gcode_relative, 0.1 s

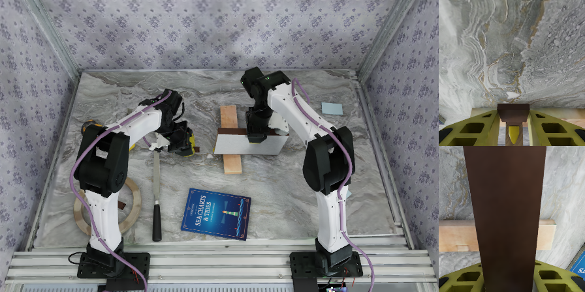R 373 -104 127, -1 13 -99, -100 -4 1, 22. L 368 94 54, -1 -46 -89, 100 0 -1, 20. Camera -144 3 971, 49 0 -87, 0 -100 0

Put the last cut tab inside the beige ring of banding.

T1 G91 G1 X0.0 Y0.0 Z0.0 A0.0 B0.0 C0.0 S0.0
T2 G91 G1 X-9.8 Y10.9 Z4.7 A0.8 B-0.1 C-0.9 S0.2
